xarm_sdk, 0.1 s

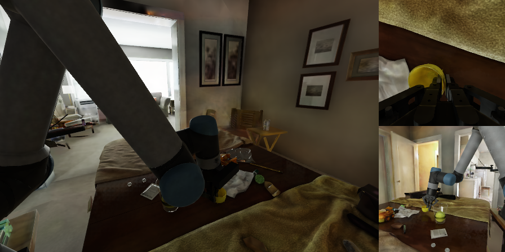R 537 -103 49, 22 0 -98, -98 3 -22, 5. Camera 191 -365 435, 63 72 -28, 75 -66 0
arm.set_servo_cartesian([536.6, -102.8, 48.7, -167.5, 0.2, -91.8])
arm.set_gripper_position(54)

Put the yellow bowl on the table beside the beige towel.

arm.set_servo_cartesian([535.6, -101.7, 46.5, -167.5, 0.2, -91.8])
arm.set_gripper_position(1)
